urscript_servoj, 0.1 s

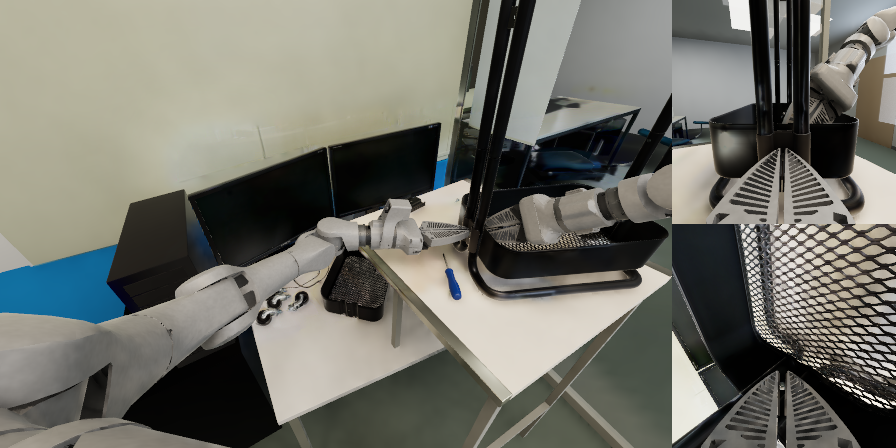R joints 73 -60 -155 -94 -153 -22 -12, 642 -176 105, 48 60 -64, -72 -16 -68, 8. L joints 7 23 55 -54 -45 -13 -53, 638 -131 105, 22 -97 -7, -98 -22 0, 3. Base. Head 13 36. Camera 46 35 547, 79 22 -58, 20 -98 -9
servoj([1.2761, -1.0490, -2.7047, -1.6473, -2.6765, -0.3895, -0.2152]) # right
rq_move(238) # right
servoj([0.1135, 0.4004, 0.9648, -0.9369, -0.7907, -0.2323, -0.9300]) # left
rq_move(249) # left
set_base([0.000, 0.000, 0.0000])
set_head([0.2221, 0.6326])

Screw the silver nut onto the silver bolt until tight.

servoj([1.2718, -0.9988, -2.6781, -1.5962, -2.5779, -0.3929, -0.3333]) # right
rq_move(249) # right
rq_move(248) # left
set_base([0.000, 0.000, -0.0002])
set_head([0.2239, 0.6336])
